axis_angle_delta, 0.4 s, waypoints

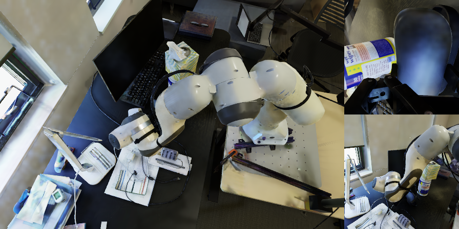R 501 29 85, -34 -74 -58, 33 48 -81, 68. Camera 340 475 1015, 10 -44 -89, -98 -22 0

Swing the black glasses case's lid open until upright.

position: 1.2 0.3 -0.1; rotation: -0.92 0.35 0.17 4.9; gripper: 2.8
